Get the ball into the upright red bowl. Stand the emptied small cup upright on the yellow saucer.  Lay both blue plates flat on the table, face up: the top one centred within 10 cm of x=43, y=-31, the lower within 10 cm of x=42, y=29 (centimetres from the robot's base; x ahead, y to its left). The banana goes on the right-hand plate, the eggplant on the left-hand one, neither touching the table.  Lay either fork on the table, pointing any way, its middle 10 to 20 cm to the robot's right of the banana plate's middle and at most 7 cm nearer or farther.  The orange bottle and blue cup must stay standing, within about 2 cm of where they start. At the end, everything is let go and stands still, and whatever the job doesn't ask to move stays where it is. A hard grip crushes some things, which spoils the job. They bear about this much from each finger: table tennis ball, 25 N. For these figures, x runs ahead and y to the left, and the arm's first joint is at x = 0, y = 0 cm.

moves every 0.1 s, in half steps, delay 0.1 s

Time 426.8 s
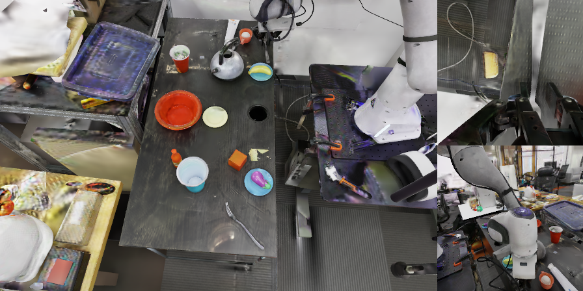C563 R548738494500600500400500494026e583590421

R497428489479526498500
R483426498468542501500
R472432506458554503500
R466446514452564507500
R463458524448570509500
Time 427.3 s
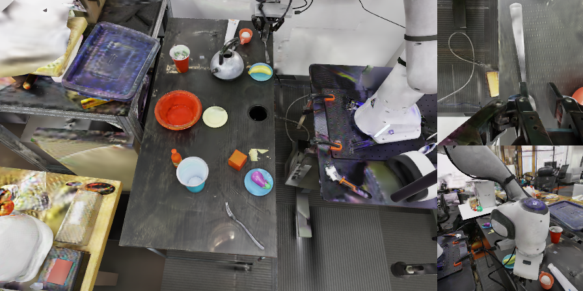C563 R546728493497599484401499513026e587587422

R462472530448572514540
R458484530449574516540
R454492528449572521540
R452494527451572524540
R453494525456566524531
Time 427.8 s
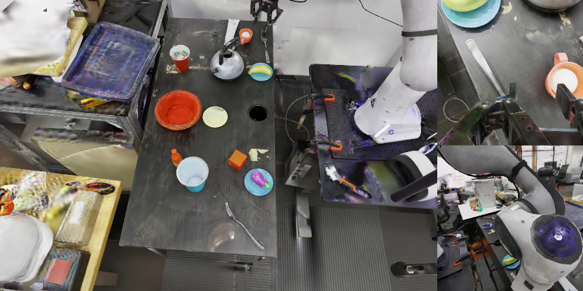C563 R539721498470587461417496555053e591592433

R459494524460562525522
R465500520468548517513
R470508514476536512500
R475520510482522504500
R478530507487512500500
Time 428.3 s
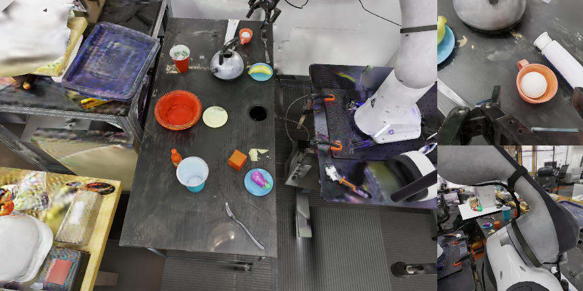C563 R532721504444572460439496579080e595597441

R486526502490506497500
R491520500491504495500
R496510498493504496500
R499504497493504496500
R500502496493504496500
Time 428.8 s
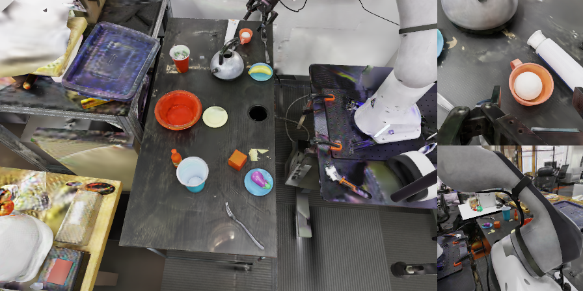C563 R530725505442571460440497580080e594601443

R501502494493504496500
R501502494493504496500
R503502495495502497500
R502502496
hold
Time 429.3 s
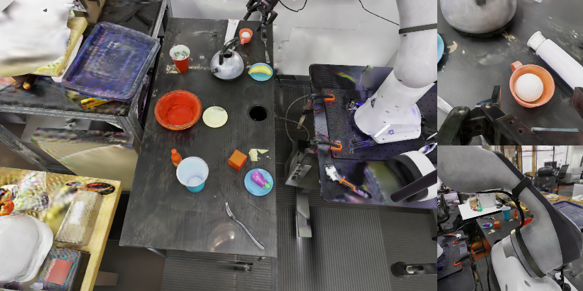C563 R530725504442570459442500582080e594601443

hold
hold
hold
R486518502
R470534502
R463546497
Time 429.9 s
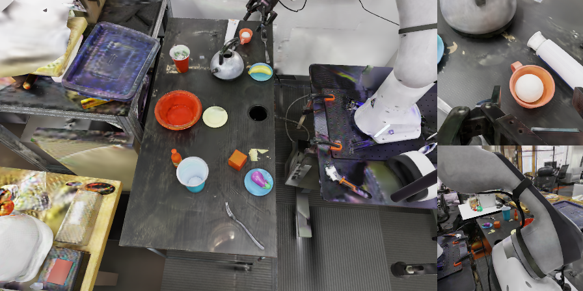C563 R529725504442570458442501582080e594602444

R463550492
R469546495
R474536498
R484524496505504498500
R494516490505504498500
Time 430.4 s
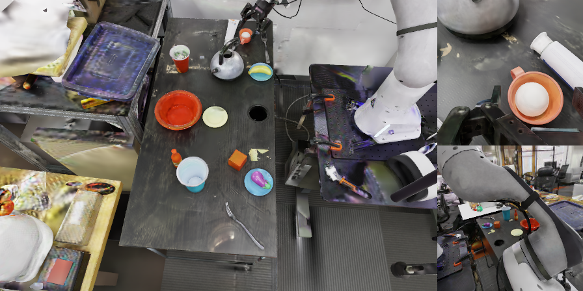C563 R524732501443569455440503580080e592607445

R497510494507506499500
R499506497507506499500
R499506497507506499500
R499504497507504499500
R499504497507504499460
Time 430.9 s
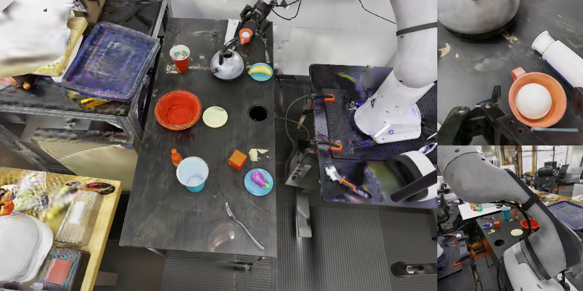C563 R524733501443569455440503580080e591607445

R499504497507504499460
R500502496504504500460
R503498495504502500460
R506494497504500500460
R505494498503498499460
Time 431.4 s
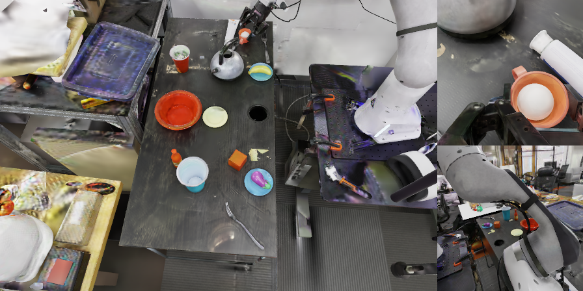C563 R523734500443570458442501582060e591607444

R511482492500498500460
R515468488
R513446489
R510428489
R498422499
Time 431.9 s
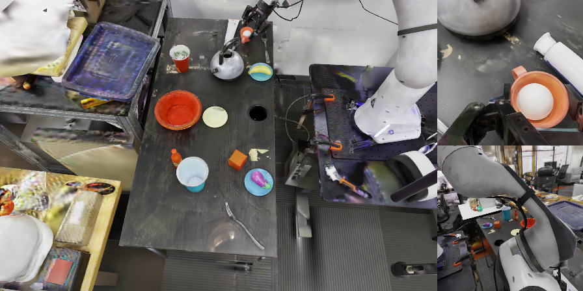C563 R525730500442571459442500582060e591603442

R491426504
R493448501
R497472496493498496490
R504490493493498496490
R506498492491498495490
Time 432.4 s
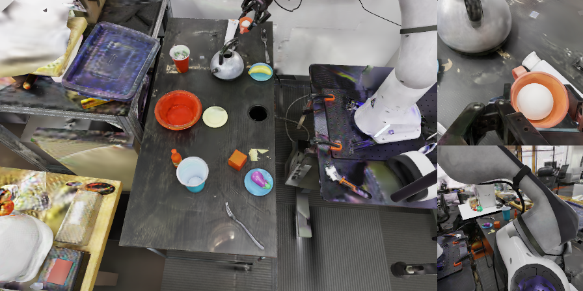C563 R523720501441571461443497582060e593597439

R506498492493498496490
R505498494493498496490
R502496496493498496490
hold
R498496504
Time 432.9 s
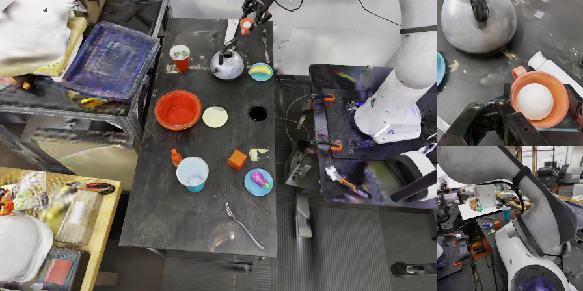C563 R524720500442571459442500582060e593597439

R496498507
R497500505
R499502506
R500504504
R500506504
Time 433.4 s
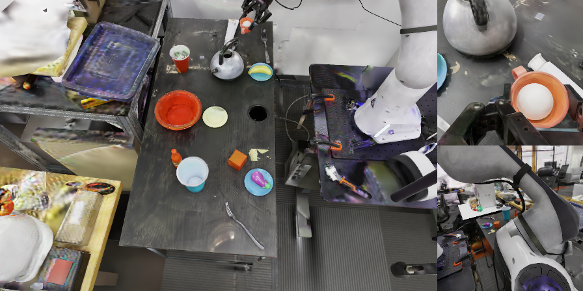C563 R524719500443571458442501582060e593597439

R499506502
R499506502
R497506501
R497504501
hold
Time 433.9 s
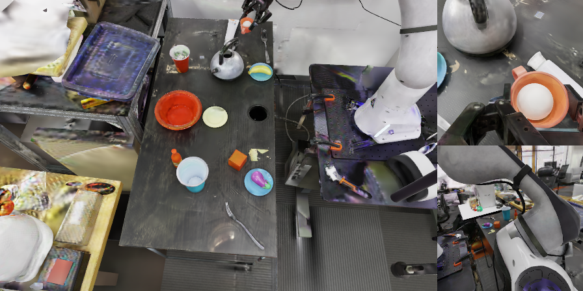C563 R524720500443571458442501582060e593597440

hold
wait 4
R506474492
R513450484
R503406477503494499490
R495368470505492496490
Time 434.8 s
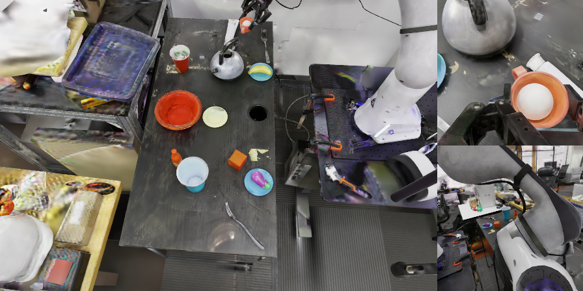C563 R524718500443570458441501581060e593596439

R466354453507480490490
R438356432509472487490
R404394412515460483490
R380432405519450481490
R357476406523444478490
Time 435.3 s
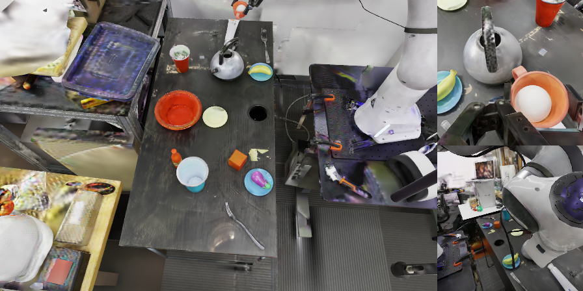C563 R513695492454575453428500570060e594588431

R342506414524442479490
R340526417527440482490
R344536415529438483490
R356540403530436486490
R366534393531434489490
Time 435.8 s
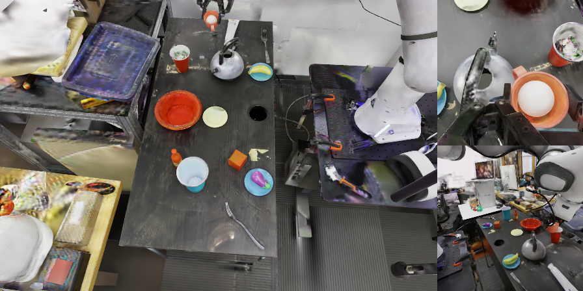C563 R486693473481586453407500537060e581595424

R381530378533434492490
R391524367534432495490
R409522354534430500490
R422518345532430503490
R436518341532430508490
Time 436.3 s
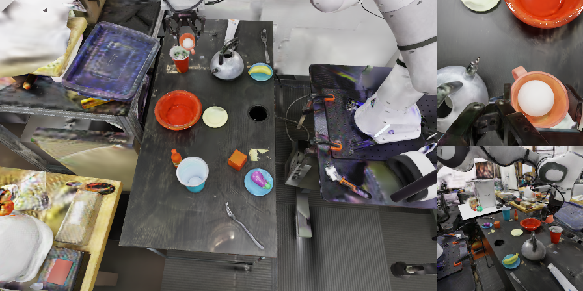C563 R467698447502594467400502497060e568606413

R443520340533432510490
R446526339531432514490
R451532337528432515490
R463536357524440515490
R474540381519448515490
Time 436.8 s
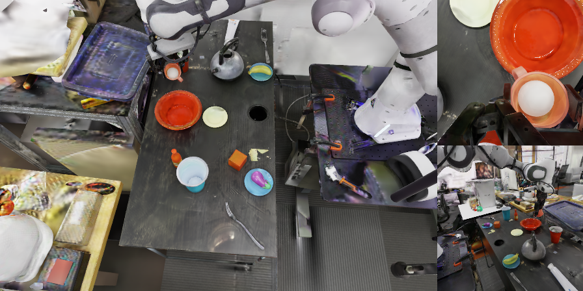C563 R455703416507599487409502459060e563606397

R487554426516464513490
R495566461514476512490
R499586488529486522490
R500604500544490532490
R504598497552492538490
